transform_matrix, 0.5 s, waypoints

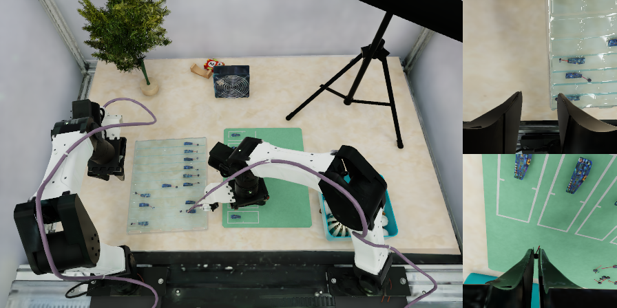R 203 -38 44, -8 -1 -100, 96 26 -8, 5. L 258 352 112, 24 -1 -97, -1 -100 1, 40. Camera -155 16 959, 49 2 -87, 0 -100 -2
right matrix: -0.258 0.963 -0.080 0.203 0.966 0.257 -0.013 -0.038 0.008 -0.081 -0.997 0.044; gripper: 0.005
left matrix: 0.970 -0.006 0.244 0.258 -0.004 -1.000 -0.007 0.352 0.244 0.006 -0.970 0.112; gripper: 0.040

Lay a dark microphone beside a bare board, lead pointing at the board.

right matrix: -0.251 0.968 -0.018 0.171 0.967 0.252 0.034 -0.011 0.038 -0.008 -0.999 0.051; gripper: 0.000
left matrix: 0.970 -0.005 0.243 0.258 -0.004 -1.000 -0.007 0.351 0.243 0.005 -0.970 0.112; gripper: 0.039
